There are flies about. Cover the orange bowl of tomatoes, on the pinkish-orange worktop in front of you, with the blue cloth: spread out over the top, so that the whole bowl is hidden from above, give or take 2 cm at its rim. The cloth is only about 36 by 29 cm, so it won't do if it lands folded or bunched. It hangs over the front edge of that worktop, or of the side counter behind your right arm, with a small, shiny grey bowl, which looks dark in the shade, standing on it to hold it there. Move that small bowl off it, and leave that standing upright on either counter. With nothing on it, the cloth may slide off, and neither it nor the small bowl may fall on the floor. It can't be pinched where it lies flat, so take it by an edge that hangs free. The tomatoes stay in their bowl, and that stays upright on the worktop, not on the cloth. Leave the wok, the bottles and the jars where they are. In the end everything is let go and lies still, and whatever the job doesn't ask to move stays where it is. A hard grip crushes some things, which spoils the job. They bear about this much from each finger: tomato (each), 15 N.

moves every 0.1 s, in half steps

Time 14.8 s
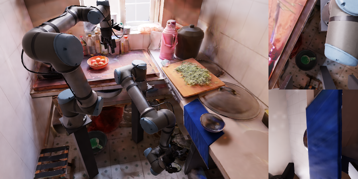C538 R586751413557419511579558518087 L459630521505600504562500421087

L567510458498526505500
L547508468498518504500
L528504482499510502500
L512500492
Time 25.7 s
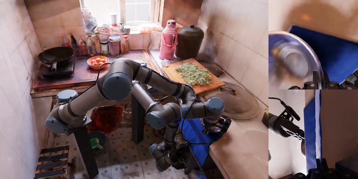C538 R596738413557418509580558517003 L612706413523593527441536428010

R496506500
R497506501
R498506499
R500506500
R500506500
R500506500
R499506502
R499506502
R499506502
R500506500 L505474474
R500506500 L513446447
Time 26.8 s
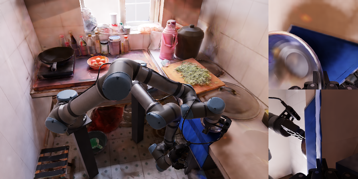C538 R595738413557418509580558517003 L613703411523593527441536428009

R500506500 L516448439
R499506502 L512472455500500500492
R499506502 L507494475500500500492
R499506502 L507496475500500500492
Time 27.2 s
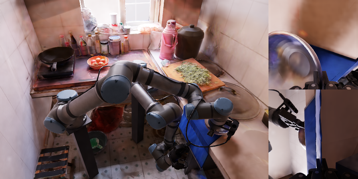C538 R595738413557418509580558517003 L615699404523594527441535428008

R500506500 L508500473
R500506500 L510500467
R500506500 L510502467
R499506502 L508502467
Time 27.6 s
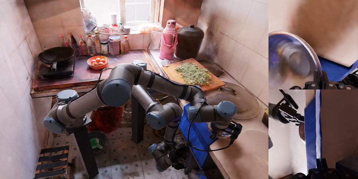C538 R595738413557418509580558517003 L616699398522594527441535428008

R499506502 L508502467
R499506502 L508500467
R499506502 L510500467
R499506502 L508500467
